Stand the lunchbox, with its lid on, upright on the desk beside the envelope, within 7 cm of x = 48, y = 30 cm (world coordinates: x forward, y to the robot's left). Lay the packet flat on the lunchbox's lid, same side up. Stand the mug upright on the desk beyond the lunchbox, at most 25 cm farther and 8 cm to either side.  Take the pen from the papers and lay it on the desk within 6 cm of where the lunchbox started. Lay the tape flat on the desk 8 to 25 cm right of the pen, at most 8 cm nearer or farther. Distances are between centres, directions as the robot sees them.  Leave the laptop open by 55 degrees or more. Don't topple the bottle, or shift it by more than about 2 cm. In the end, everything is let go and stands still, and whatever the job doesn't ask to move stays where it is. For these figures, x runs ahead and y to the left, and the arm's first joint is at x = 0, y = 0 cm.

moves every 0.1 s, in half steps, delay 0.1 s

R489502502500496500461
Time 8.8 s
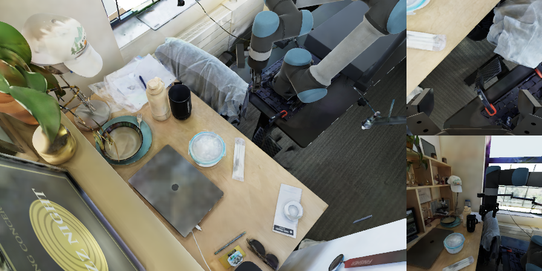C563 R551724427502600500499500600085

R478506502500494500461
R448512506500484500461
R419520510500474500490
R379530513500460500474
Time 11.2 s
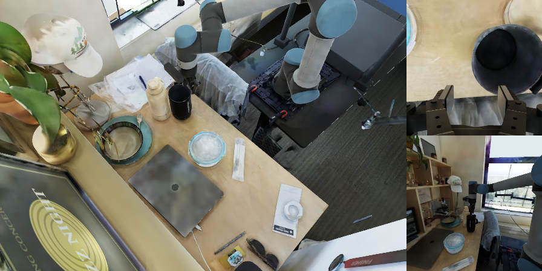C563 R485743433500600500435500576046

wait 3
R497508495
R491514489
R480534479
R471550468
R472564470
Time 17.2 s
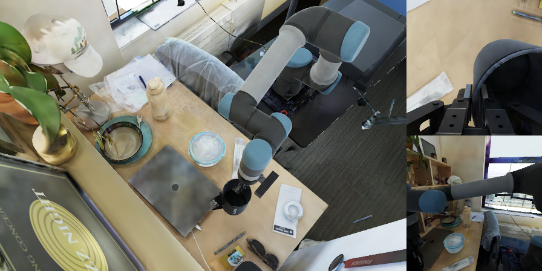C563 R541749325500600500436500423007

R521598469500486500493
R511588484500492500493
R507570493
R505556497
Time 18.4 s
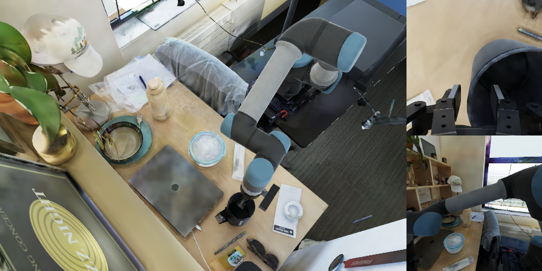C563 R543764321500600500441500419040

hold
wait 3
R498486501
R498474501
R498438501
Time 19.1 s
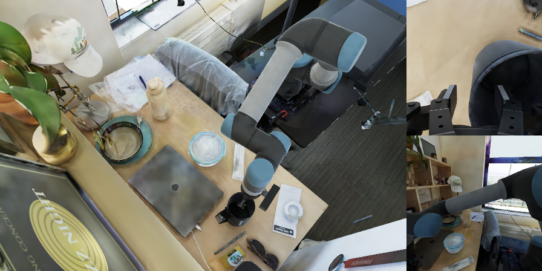C563 R543764321500600500441500419040

R497404499
R496388509498508501526
R494384520498516501526
R487410555498540501526
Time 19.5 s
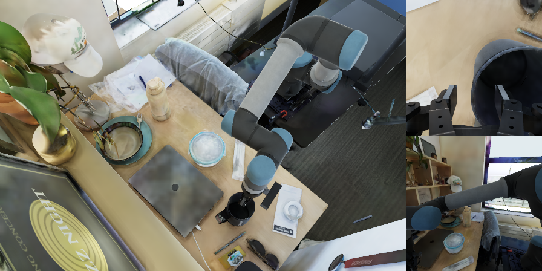C563 R544755322501600501440501420040

R480436587498562501526
R475476628499588503514
R474508661499608503500
R484552676498612501500
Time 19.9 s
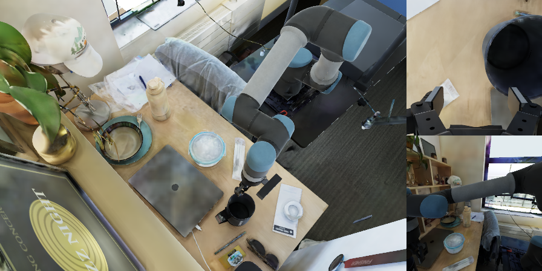C563 R542750333500600501421501439066

R491586681498610501500
R500610676498600501500
R507624669498592501500
R510616646498578501500
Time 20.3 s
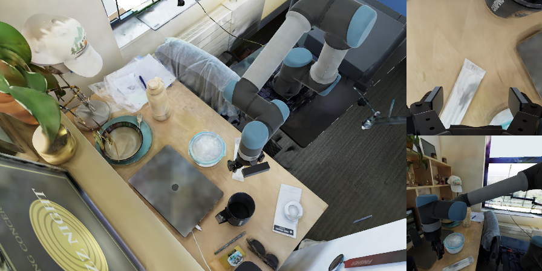C563 R541761354500600501402500479066

R510604628498568501500
R508580598498552501500
R505558574500538500500
R501534548500524500500
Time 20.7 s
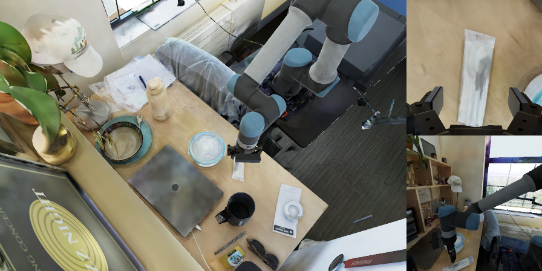C563 R542774368500600500400500506066

R499516529500514500500
R498504515498508501500
R495498508
R495496503
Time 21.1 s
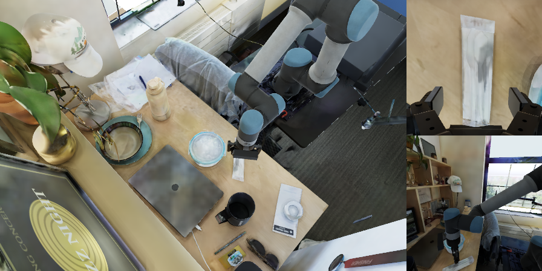C563 R543777371501600501401501511066

R495494503
R496494500
R497494499
hold
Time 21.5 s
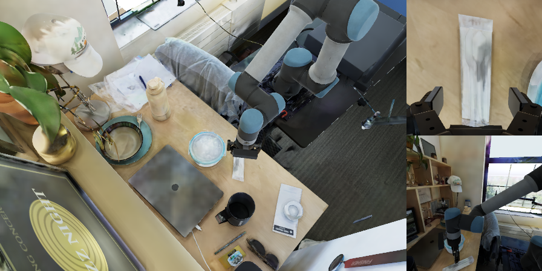C563 R542776372500600500401500512066

hold
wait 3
R501502513
R504502526
R508504563
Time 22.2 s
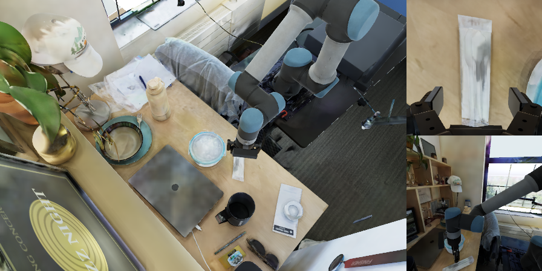C563 R542776372500600500401500512066

R512506596
R514510611
R515516617
R512542593
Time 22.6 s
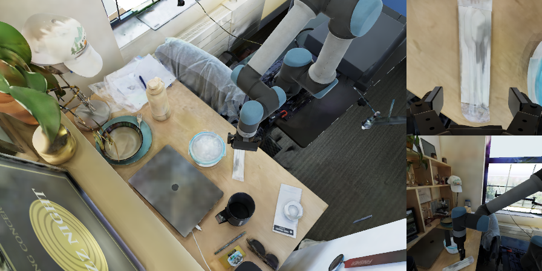C563 R543776383500600500401500512066

R510568566
R506598541
R505622523
R503620512
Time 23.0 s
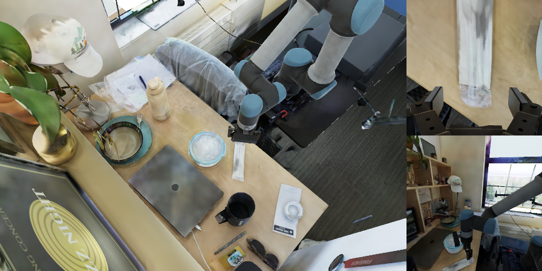C563 R544785391500600500401500512066

R504612507
R503590505
R505572504
R505552504
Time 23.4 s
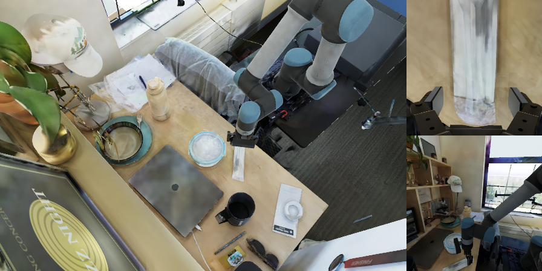C563 R544797391499600499401500512066

R505540504
R505526504
R503518505
R502512503
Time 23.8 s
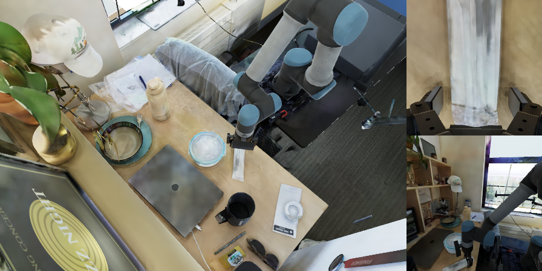C563 R544800391499600499401499512066

R502510503
R504508502
R504508502
R504506502
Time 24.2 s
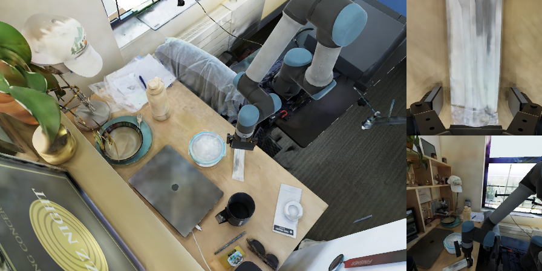C563 R544801391500600500401500512066

R504506502
R501504502
hold
hold
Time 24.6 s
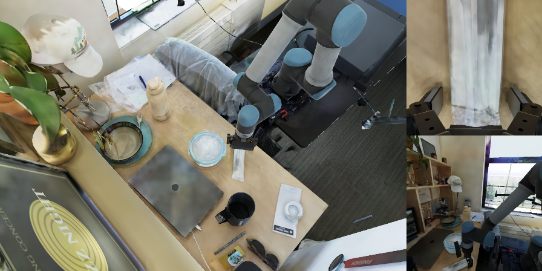C563 R545801391500600500401500512066

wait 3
R501492502502500499494
R501486502502500499494
R501486502502500499488
R500486500500500500488
R500488500500500500488
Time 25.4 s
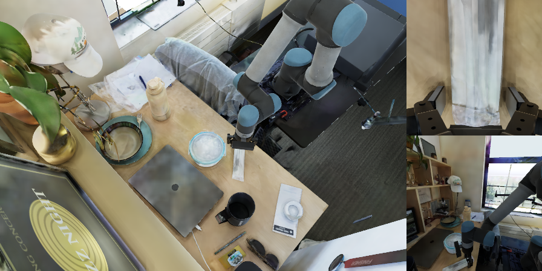C563 R545801392501600500401501512060

R499490498500500500489
R499492498500500500489
R499492498500500500490
R499492498500500500460
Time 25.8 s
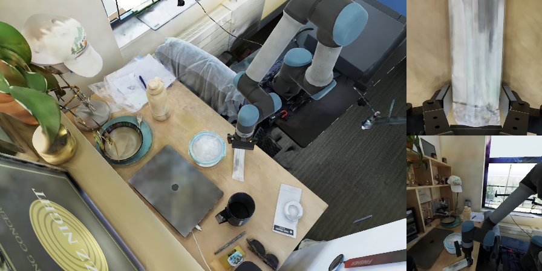C563 R545800392501600501401501512049

R499494498498500501460
R498482497499500503460
R498470497499500503460
R499432498499500503460
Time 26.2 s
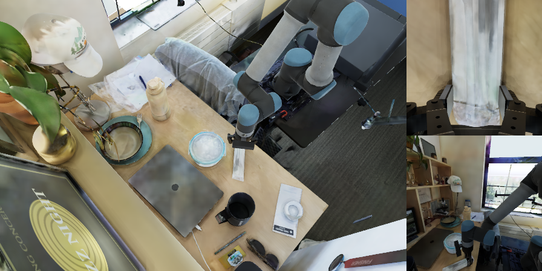C563 R545799392500600500401500512045

R499398498
R497362499
R497338499
R480348498500514500490
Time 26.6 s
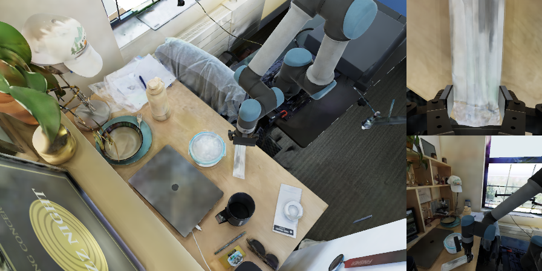C563 R545786391500600500401500512044

R461366498500526500490
R421406497500554500490
R383440497500580500490
R360466494500596500490
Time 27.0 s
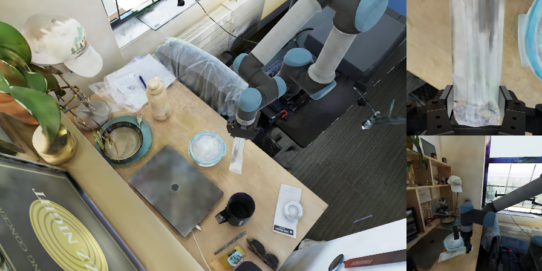C563 R539771391500600500403500525044

R346486493500604500490
R368510494500588500490
R392528496500572500490
R429544499500548500490
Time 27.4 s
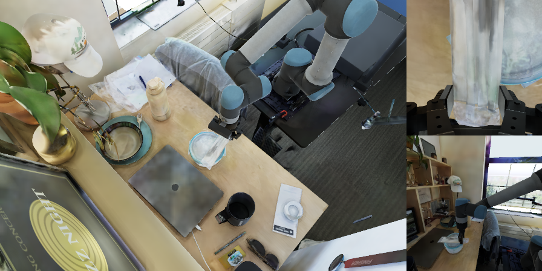C563 R522769390500600500421500561044

R455556499500528500490
R475556501500516500490
R487552501500508500490
R494540501
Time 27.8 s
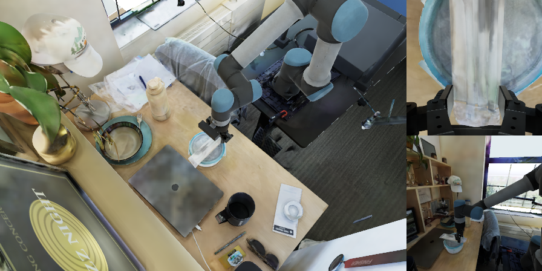C563 R517774390500600500428500570044

R497530502
R498522501502502499522
R499516503502500499522
R499512503502500499522
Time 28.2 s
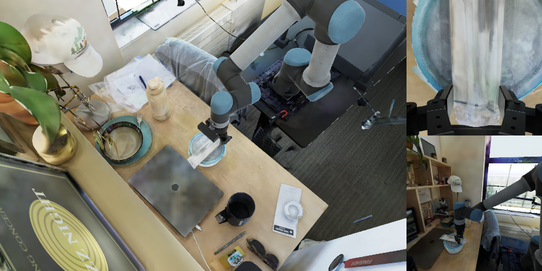C563 R517777390500600500429500570044

R499508503502500499522
R499504503500500500518
hold
hold
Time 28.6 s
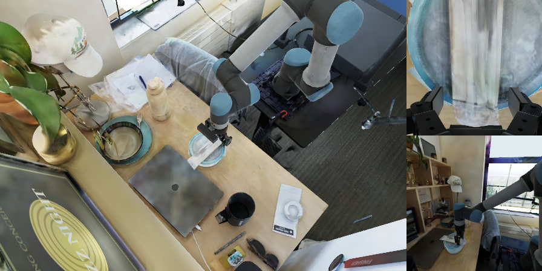C563 R517779390500600500429500570066

hold
R500496500
R502494499
R501494497
R501496497
R501496497
hold
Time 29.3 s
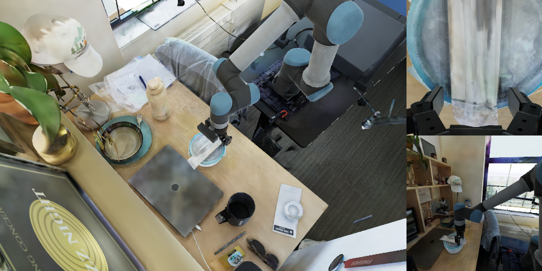C563 R517778390500600500429500570066

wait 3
R499488498
R499478498
R494456501498492501519
R490438504496486500519
R472442512485456502519
R454450521476430503519
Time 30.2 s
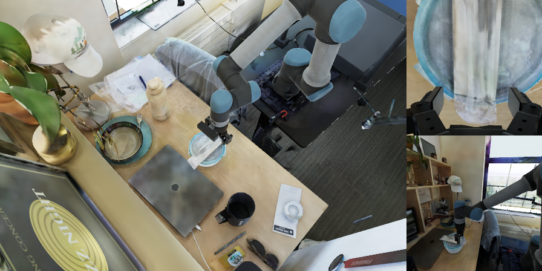C563 R516773390500600499426501567078

R436468530465404505507
R425482534458386504500
R418494538455374507500
R416500542452368506500
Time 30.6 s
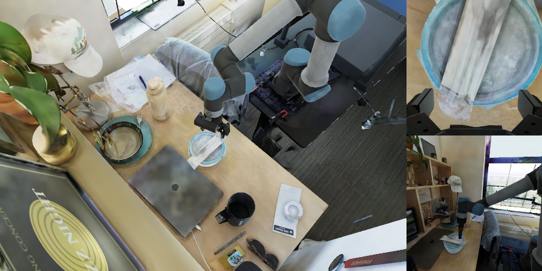C563 R509769393503599484405507531085

R412506544450366507500
R411512545450364507500
R417524548456382506500
R424536551463400504500
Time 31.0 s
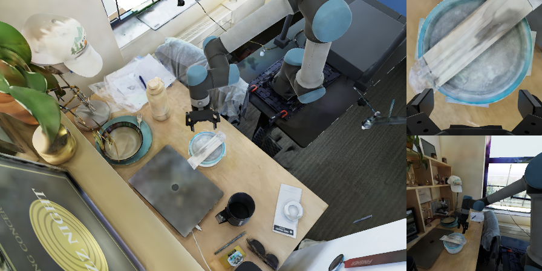C563 R500769398513594470403506477085

R439542546473430502500
R456542539482456502500
R472534527491476501500
R483524518496488500500
